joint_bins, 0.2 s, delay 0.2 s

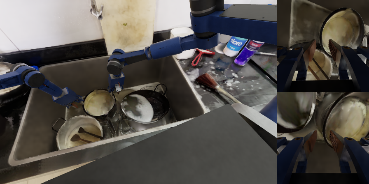R joints -13 89 -48 -92 -53 58, 544 -66 -180, 13 17 -98, -4 98 17, 32. L joints 15 65 -64 92 -51 122, 525 162 -157, 18 -16 -97, 8 -98 18, 32. Torso joints 39. Base. Head -21 55. Camera 17 -23 532, 54 -21 -81, -38 -92 -1

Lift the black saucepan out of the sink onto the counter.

120 121 107 93 136 158 112 132 133 136 127 131 133 114 128 128 128 128 128 128
